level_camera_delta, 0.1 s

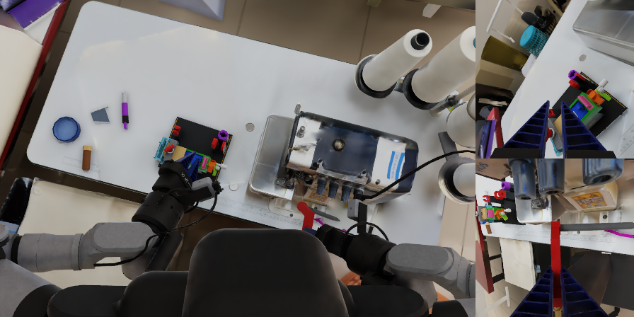R 173 1010 11, -51 78 37, 77 61 -22, 12. L -102 973 180, 38 53 76, 39 65 -65, 19. Camera 1159, 0 98 18, 100 0 0

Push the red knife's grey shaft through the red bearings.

R490493506496499503488 L503501494503501498501
